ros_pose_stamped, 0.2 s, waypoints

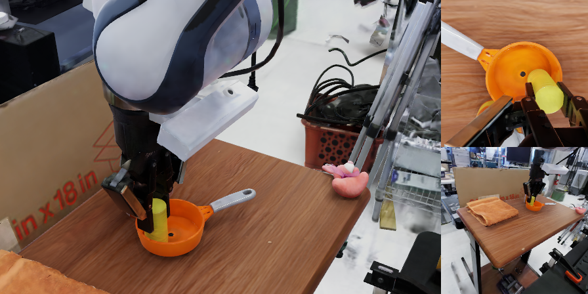R 617 6 51, 0 0 -100, -3 100 0, 30. Camera 251 411 491, 47 -71 -53, -84 -55 0
pose: {position: {x: 0.6167, y: 0.0060, z: 0.0506}, orientation: {x: -0.013, y: 1.000, z: 0.002, w: 0.001}}
gripper: {position: 0.0300}

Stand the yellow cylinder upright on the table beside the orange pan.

pose: {position: {x: 0.6165, y: 0.0057, z: 0.0503}, orientation: {x: -0.013, y: 1.000, z: 0.002, w: 0.000}}
gripper: {position: 0.0000}
